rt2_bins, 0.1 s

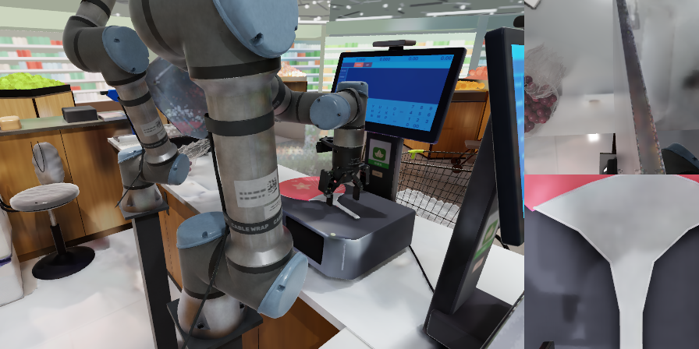R 414 -313 152, 1 0 -100, 98 -18 1, 88. L 254 343 607, 11 2 -99, 3 -100 -2, 24. Camera -193 -830 522, 51 79 -35, 84 -55 -1

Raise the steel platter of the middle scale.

0 128 128 127 128 128 128 116 128 128 128 128 128 128 254
